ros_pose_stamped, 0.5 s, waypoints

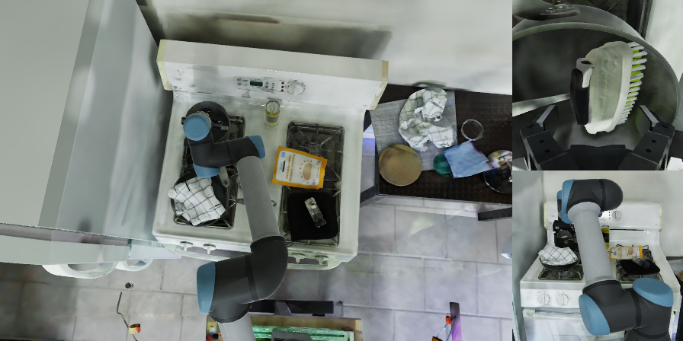R 797 401 271, 37 10 -92, 0 99 10, 76. Camera 351 165 1597, 21 2 -98, 10 -99 0
pose: {position: {x: 0.7971, y: 0.4015, z: 0.2709}, orientation: {x: 0.008, y: 0.981, z: 0.050, w: 0.190}}
gripper: {position: 0.0759}

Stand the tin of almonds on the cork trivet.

pose: {position: {x: 0.7869, y: 0.3887, z: 0.3314}, orientation: {x: -0.052, y: 0.983, z: 0.043, w: 0.171}}
gripper: {position: 0.0661}
